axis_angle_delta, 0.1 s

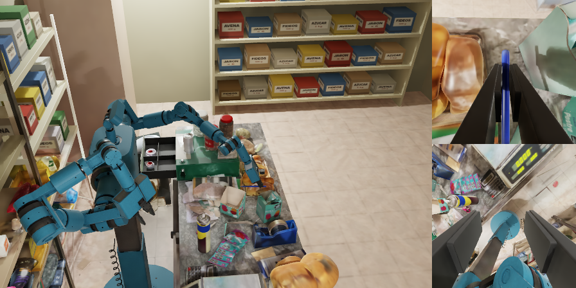R 183 -494 459, 28 1 -96, -67 -72 -20, 42. L 726 25 119, 45 -17 -88, -10 -99 14, 7. Camera 341 -1552 1530, 8 81 -58, 100 -9 0

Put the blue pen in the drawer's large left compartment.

right position: 0.0 0.0 0.0; gripper: 4.2
left position: 0.1 0.1 0.1; rotation: 0.98 -0.20 -0.10 0.1; gripper: 0.3
